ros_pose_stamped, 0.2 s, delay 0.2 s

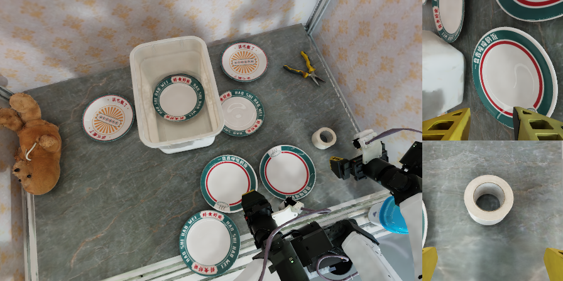R 221 -432 87, 65 2 -76, 12 -99 9, 88. L 177 -100 122, 72 -1 -70, -69 -15 -71, 35. Camera 177 13 753, 29 -9 -95, -29 -96 0
right_pose: {position: {x: 0.2210, y: -0.4315, z: 0.0869}, orientation: {x: 0.935, y: 0.073, z: 0.347, w: 0.019}}
right_gripper: {position: 0.0882}
left_pose: {position: {x: 0.1767, y: -0.0997, z: 0.1218}, orientation: {x: -0.696, y: 0.604, z: -0.299, w: 0.249}}
left_gripper: {position: 0.0346}

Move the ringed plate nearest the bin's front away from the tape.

right_pose: {position: {x: 0.2335, y: -0.4310, z: 0.0987}, orientation: {x: 0.923, y: 0.080, z: 0.374, w: -0.043}}
right_gripper: {position: 0.0887}
left_pose: {position: {x: 0.1428, y: -0.0835, z: 0.0878}, orientation: {x: -0.695, y: 0.600, z: -0.249, w: 0.309}}
left_gripper: {position: 0.0354}
